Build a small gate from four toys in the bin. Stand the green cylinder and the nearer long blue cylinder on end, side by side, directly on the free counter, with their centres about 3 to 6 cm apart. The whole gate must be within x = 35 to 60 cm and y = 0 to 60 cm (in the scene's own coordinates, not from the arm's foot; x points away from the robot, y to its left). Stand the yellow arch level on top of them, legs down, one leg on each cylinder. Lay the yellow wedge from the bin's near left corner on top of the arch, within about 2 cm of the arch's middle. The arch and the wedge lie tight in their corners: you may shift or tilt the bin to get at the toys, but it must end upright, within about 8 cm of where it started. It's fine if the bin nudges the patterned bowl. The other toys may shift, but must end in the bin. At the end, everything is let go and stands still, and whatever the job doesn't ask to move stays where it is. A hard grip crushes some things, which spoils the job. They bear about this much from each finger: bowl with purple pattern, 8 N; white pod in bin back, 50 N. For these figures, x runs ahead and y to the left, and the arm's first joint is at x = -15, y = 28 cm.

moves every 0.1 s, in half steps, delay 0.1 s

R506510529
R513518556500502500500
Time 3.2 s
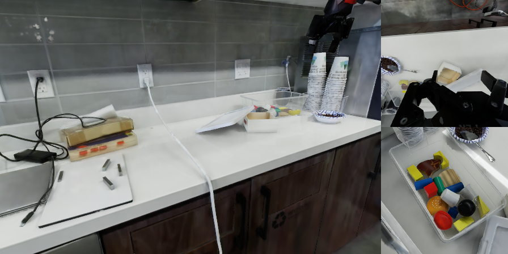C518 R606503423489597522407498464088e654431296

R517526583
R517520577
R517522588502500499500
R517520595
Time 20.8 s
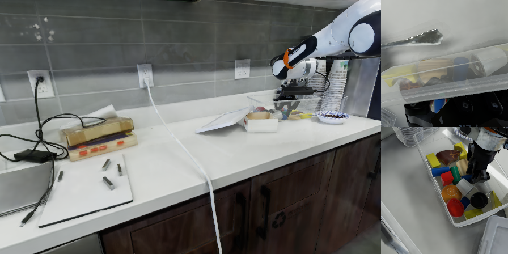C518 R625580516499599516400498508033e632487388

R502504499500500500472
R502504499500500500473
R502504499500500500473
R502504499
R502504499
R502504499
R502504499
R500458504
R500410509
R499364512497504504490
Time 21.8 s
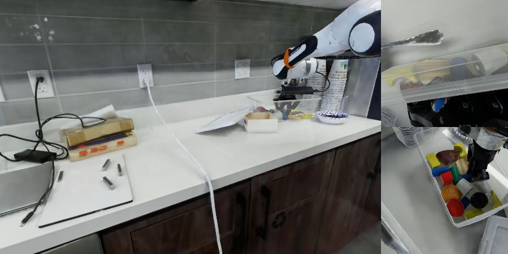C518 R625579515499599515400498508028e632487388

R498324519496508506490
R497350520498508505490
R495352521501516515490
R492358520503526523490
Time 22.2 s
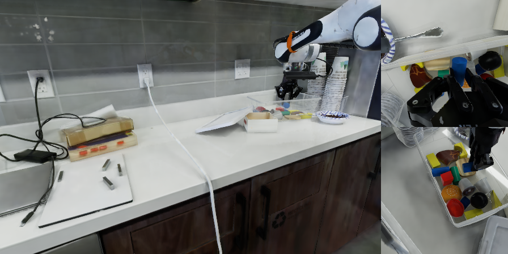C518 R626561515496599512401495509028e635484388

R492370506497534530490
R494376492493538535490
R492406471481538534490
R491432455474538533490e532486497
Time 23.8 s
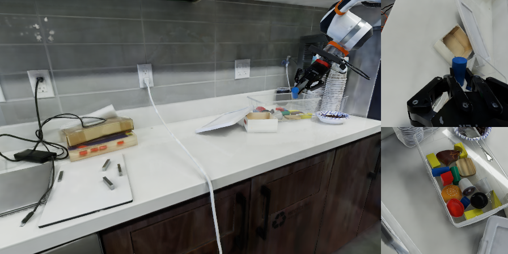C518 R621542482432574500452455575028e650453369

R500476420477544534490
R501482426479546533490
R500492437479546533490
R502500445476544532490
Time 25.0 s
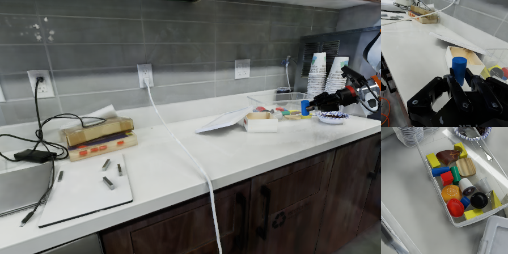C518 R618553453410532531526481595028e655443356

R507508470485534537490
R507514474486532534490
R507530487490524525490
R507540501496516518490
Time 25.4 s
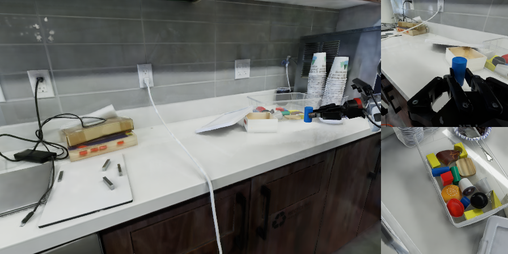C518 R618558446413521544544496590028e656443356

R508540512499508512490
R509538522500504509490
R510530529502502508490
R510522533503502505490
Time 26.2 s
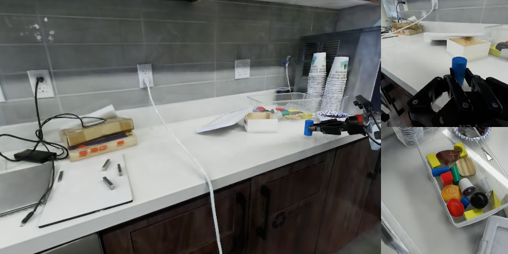C518 R618571442414518548549501587028e659449363

R511510535504500504490
R511508535504500504490
R511500535504500504490
R511496535504500504490
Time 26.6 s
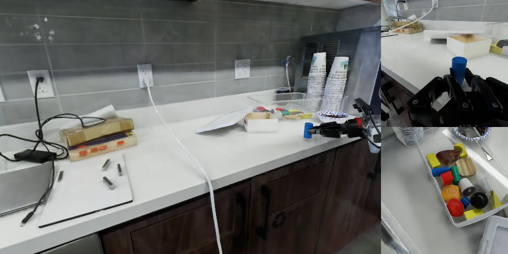C518 R618574442414518548549501587028e659451365

R511490535504500504490
R511490535506500504490
R511488535506502504490
R510490533
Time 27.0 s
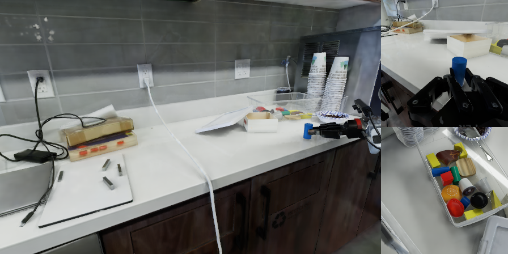C518 R618574443414518548549501587028e659452366

R510492529
R507496519
R503500510
hold
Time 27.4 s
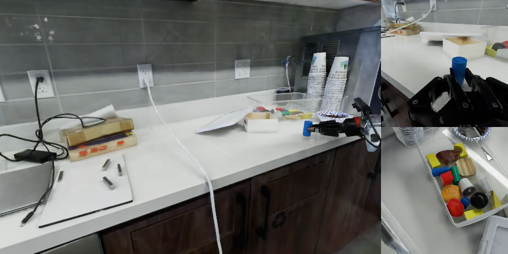C518 R619573447414516549549499587028e660453367

hold
hold
hold
hold
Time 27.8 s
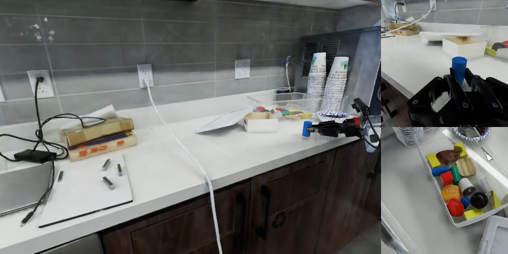C518 R619573447414515549549499587028e660453367

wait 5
R499502498
R499506498
R499510498
R499514498
R499516498
R499518498
R499516498
R500514500
R500512500499498498514
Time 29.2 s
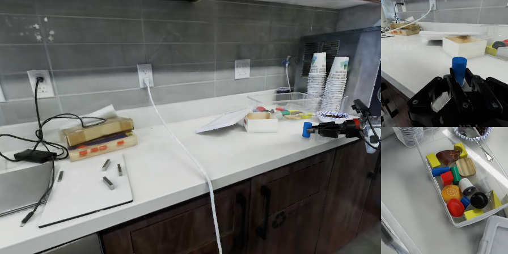C518 R619574447414515549550500587028e660454368

R501510502499498498514
R501510502499498498514
R501508502500498500507
R501508502
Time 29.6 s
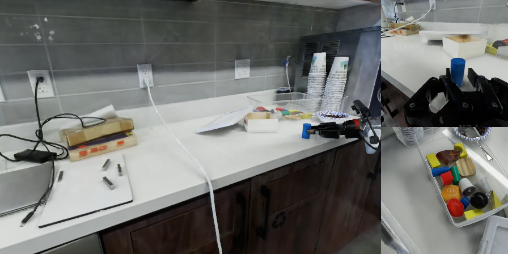C518 R619575447414515549550500587042e660454368

R500506500
hold
hold
R498498496
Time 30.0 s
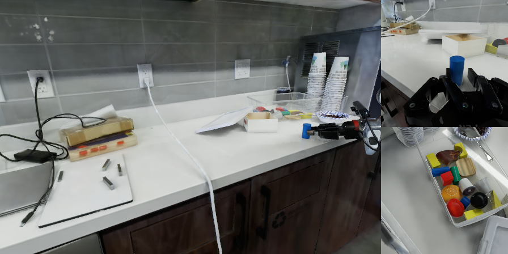C518 R619576447414516549550501587042e661455369

R498496496
R498496496
R507460492
R516422487501500497500
R521384487498500492500
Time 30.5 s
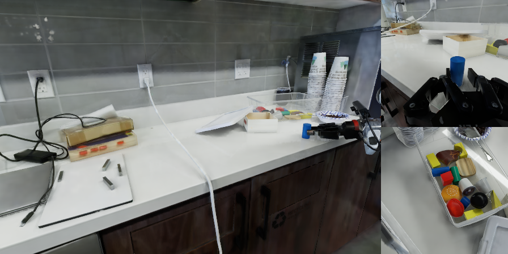C518 R619575447414515548549500587042e660454368

R522356482495500485500
R518350486493500472500
R512358494489500461500
R506386512487500453500
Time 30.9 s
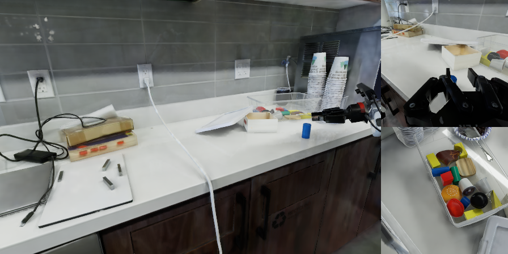C518 R623558449414521546546496589042e658444357

R503414528486500446500
R503442546486500446500
R505462563486500446500
R508474577488500446500
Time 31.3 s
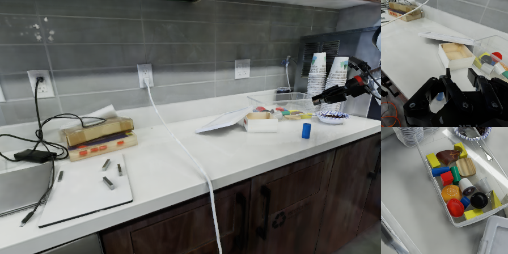C518 R623545453421545542541488590042e651435342

R510478587489502447500
R512482595490502449500
R511486602489502452500
R509496589493504463500
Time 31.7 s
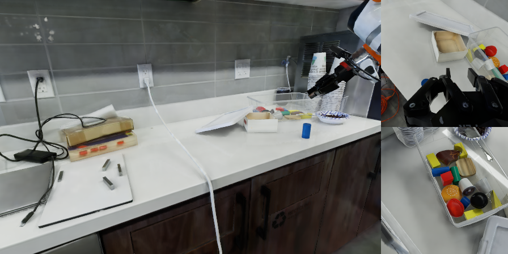C518 R625541464436567537534482592042e648435341

R510504596493504468500
R512510599493504468500
R514510603494504467500
R511506611494504467500
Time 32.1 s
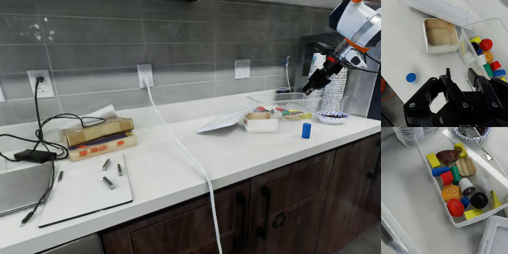C518 R626540475450580533528479594042e646438348

R510506616496502466500
R510504616497502468500
R509502619496502466500
R508502617494502467500
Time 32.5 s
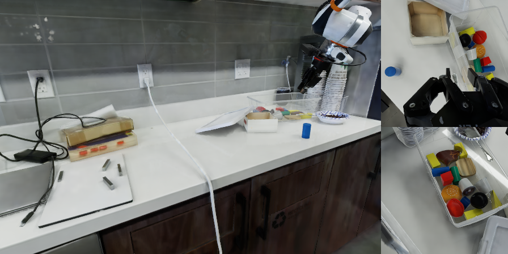C518 R629541489465589530522477595042e644444357

R506500614494502467500
R505504616494502467500
R506506618494500465500
R504508610495500469500
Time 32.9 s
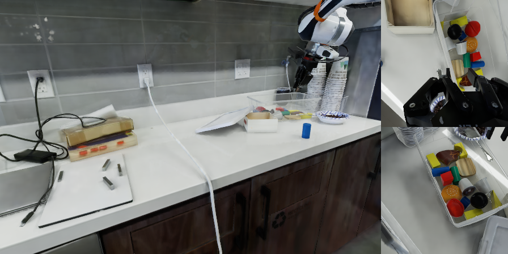C518 R631542502481594527516476596042e640453368

R503528604495500469495
R503544595496502471495
R500550583497502472500
R497552569500502478500
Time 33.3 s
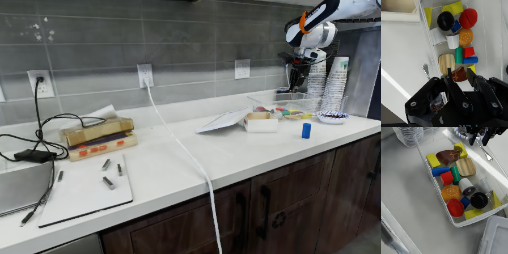C518 R633546514496597523511478597037e636466379

R495546556503502483500
R495538543503502487500
R495526534502502490500
R496516527501502493500
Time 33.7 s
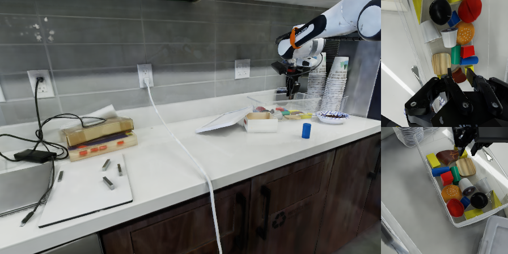C518 R633556520505597522508478597037e634479386

R494510523501502493500
R493508522502502495500
R492508520502504495500
R494508519503504496500
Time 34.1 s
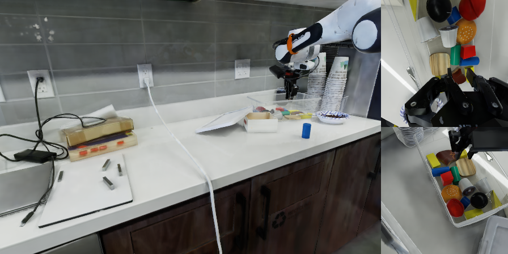C518 R633559522509597521506479597037e634485388

R493508517503504496500
R494504514
R493498513
R494492510
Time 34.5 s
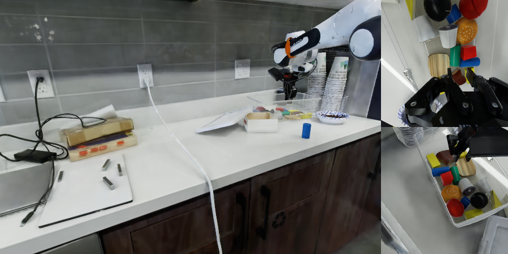C518 R633562523510597521506478597037e634489389

R493490508
R495488507
R494490505
R494492505
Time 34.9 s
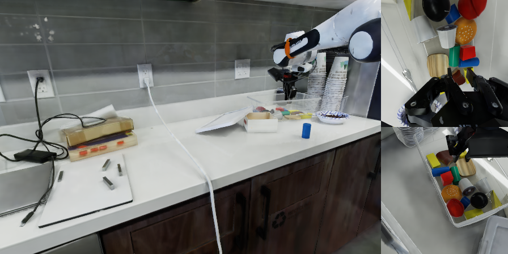C518 R633561524511597521507478597037e634490389

R496496504
hold
hold
hold
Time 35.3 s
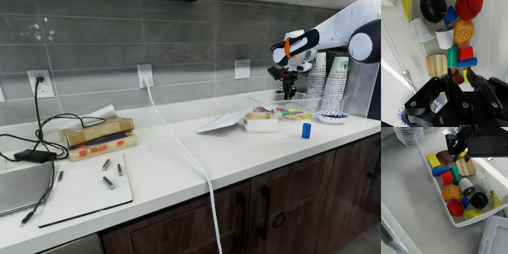C518 R633560524511597522508477597037e634491390

hold
hold
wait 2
R483520493504498504500
R468542489509496509500
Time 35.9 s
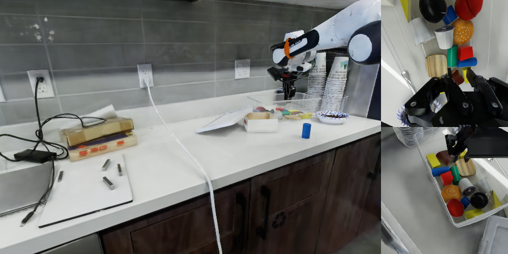C518 R633561525511597522508477597037e633492390

R462558488510496511500
R463564481506496512500
R475552481503498510500
R482540487502498508500
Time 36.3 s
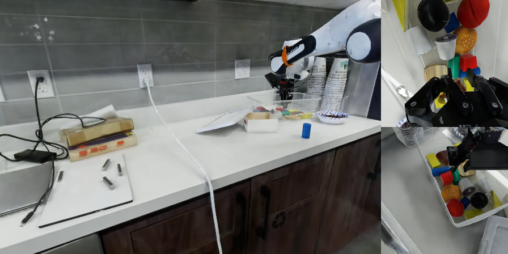C518 R629570525509596526507473596037e632491389

R485526497502498508500
R485522505501498506500
R483524511501498506500
R482526518501498506500
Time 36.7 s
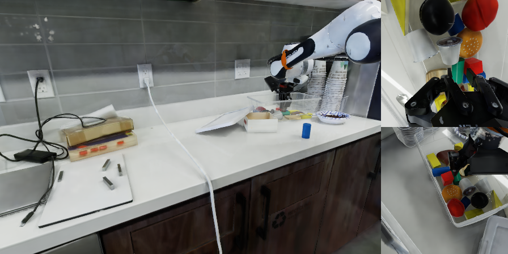C518 R628573525508596526507473596037e631491389

R486520516501498506500
R489526514
R493528513
R493524513
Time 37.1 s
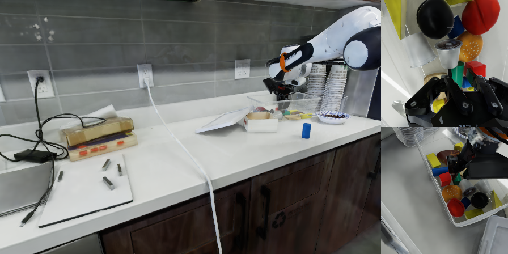C518 R626576526507596527507473596037e631496390

R492520511501500506500
R492518511501500506500
R493518508501500506500
R492512506501500506500
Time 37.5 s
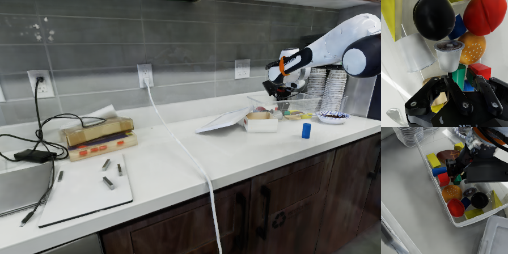C518 R626579527508596527506473596037e632500391

R494508505501500506500
R494502505501500506500
R495500503501500506500
R495500503501500506500
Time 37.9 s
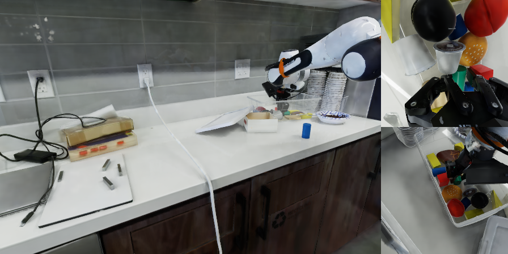C518 R626580528508596527506473596037e632502391

R495500503501500506500
R495500503
R496500502
hold
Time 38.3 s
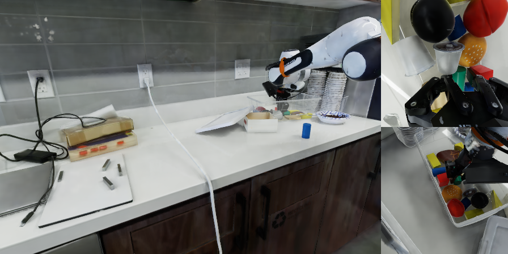C518 R626580528506596527507473596037e632502391

hold
hold
hold
hold
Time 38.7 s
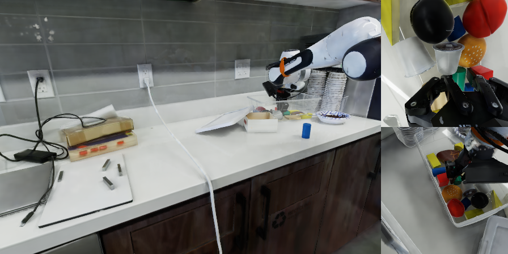C518 R625580528505596527508473596037e633502391

hold
hold
hold
hold
R501502497498498501464
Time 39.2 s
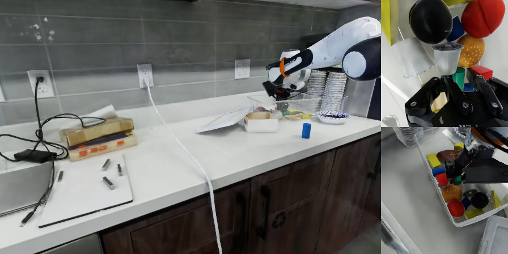C518 R625580528505596528508472596037e633502391

R501500497498498501464
R501500497500500500466
R501500497500500500474
R501500497500500500474
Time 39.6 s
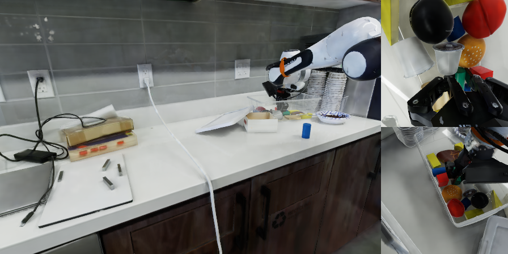C518 R625580529505596528507472596027e633502391

R501500497497500499474
R500500496
R500500496
R500500496
R501500497
R502454486
R503408476
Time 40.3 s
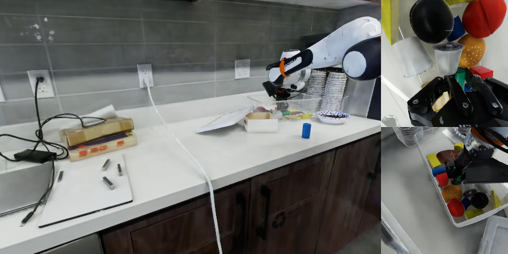C518 R625580528505596527507472596027e633501391

R504366469500500504490
R504340460500502509490
R505334453500504522490
R505338448501504533490
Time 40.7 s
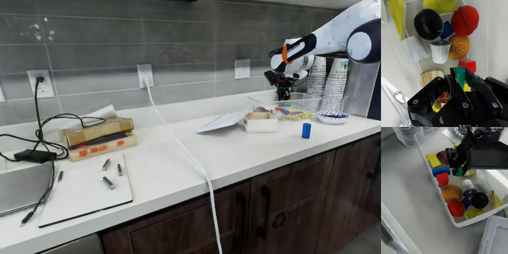C518 R625563527502596529508471595027e633489389

R504366437504504543490
R504392428505504549490
R504432411506504551490
R502462398508504552490
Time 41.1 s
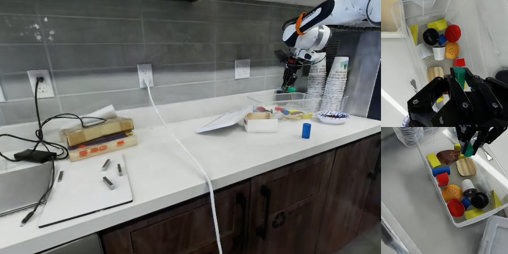C518 R625542521482593531516472595027e637470381

R502486411507504537490
R505496403506506535490
R503498400507506537490
R506496414506506530490
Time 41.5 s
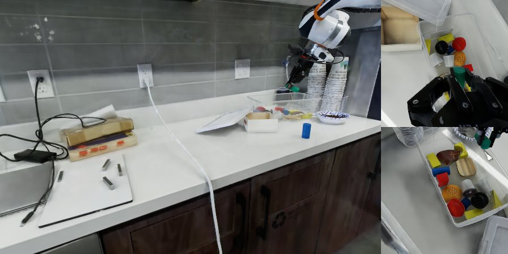C518 R624539510461586533523475594027e644456372

R515494410507508532490
R516490407509510536490
R516492420508510529490
R519494414508510529490
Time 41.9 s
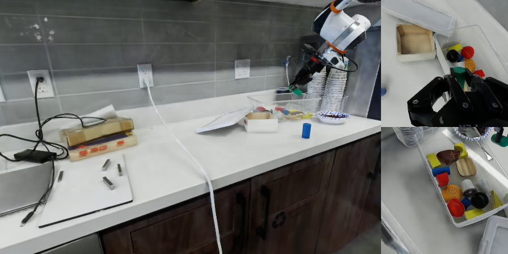C518 R623539498444575535529478593027e648448364

R519494410508510534490
R516494425507508528490
R517500422506508533490
R515504423506508539490
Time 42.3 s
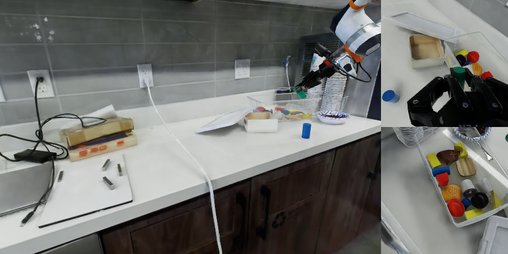C518 R624539487433563540535480591027e651443357

R514514426506508546490
R518524428507508550490
R518530435507508550490
R517532440508508552490
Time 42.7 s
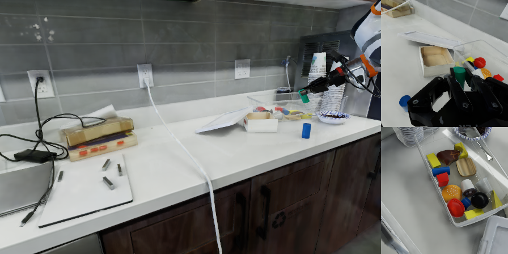C518 R624541475421543543541486590027e655442354

R515538445506508551490
R513542451507508553490
R513550460504508547490
R515556468503506541490
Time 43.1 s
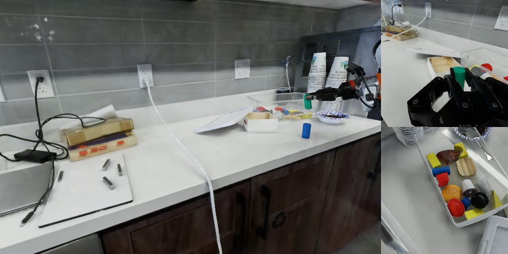C518 R624545465413519547546493588027e660444356

R513568482501506529490
R511576495500504518490
R509578504498502510490
R507572510498502505490
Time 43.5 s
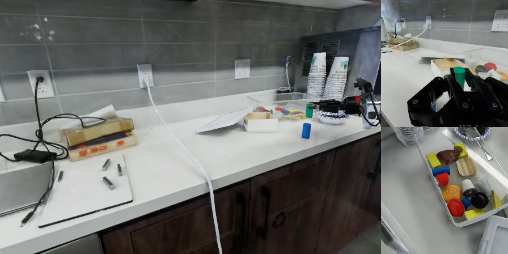C518 R625553460413505549549498587027e666450362

R511562517
R512544519
R512540519
R513536516
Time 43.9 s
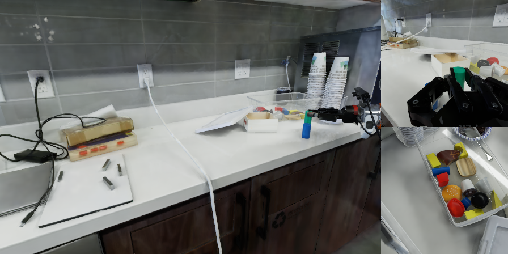C518 R625560460413504549549498587027e668455366

R512536514
R512536514
R512538514
R512538514
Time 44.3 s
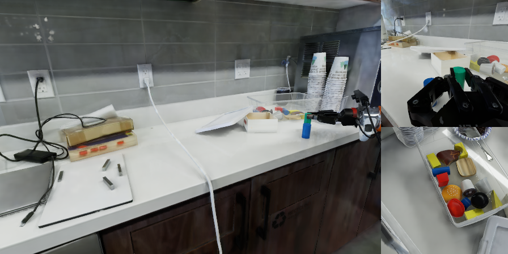C518 R625563460413504549549498587027e669457368

R511538512
R513532512
R513526512
R513520512
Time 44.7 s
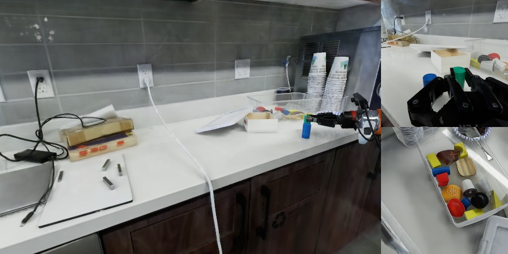C518 R625566460413504549549498587027e669459369

R513516512
R513516512
R512516510
R508514507
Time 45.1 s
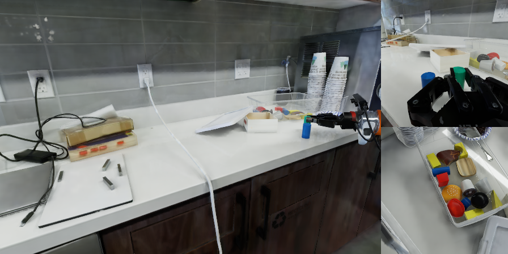C518 R625567461413504549549498587027e670460370

R504508504
hold
hold
R499496498
